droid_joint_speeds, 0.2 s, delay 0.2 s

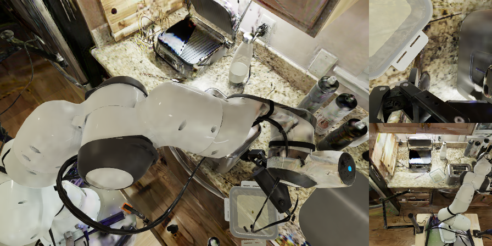R joints -24 40 -19 -85 30 105 -52, 536 -346 97, -3 39 -92, 4 92 39, 88. Camera 196 -345 872, 32 35 -88, 73 -68 0

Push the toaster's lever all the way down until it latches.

[-0.03, 0.04, 0.03, 0.00, 0.03, 0.04, -0.03, 0.00]
